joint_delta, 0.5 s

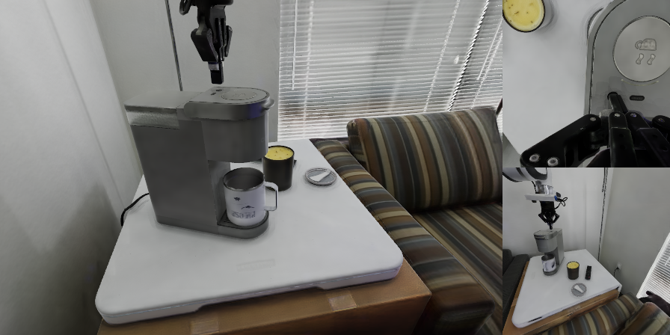R joints 8 47 10 -57 -7 104 -17, 750 183 331, 1 1 -100, -53 85 0, 0. Camera 325 479 434, 65 -57 -51, -67 -74 -4

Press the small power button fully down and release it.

R500503500479499526507500
